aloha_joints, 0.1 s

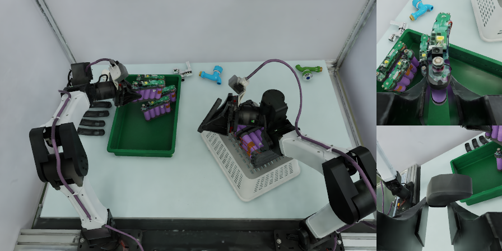R joints 24 89 48 42 -58 28, 289 -3 248, 12 99 0, 89 -11 -44, 26. L joints 9 108 82 -23 65 51, 459 237 192, 42 -85 -31, -91 -41 -10, 22. Camera -177 4 963, 54 6 -84, 2 -100 -6
[0.155, 1.876, 1.435, -0.401, 1.134, 0.896, 0.25, 0.427, 1.552, 0.842, 0.725, -1.011, 0.484, 0.30]

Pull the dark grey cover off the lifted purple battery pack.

[0.157, 1.880, 1.459, -0.547, 1.239, 0.914, 0.00, 0.440, 1.710, 0.971, 0.790, -1.178, 0.135, 0.00]
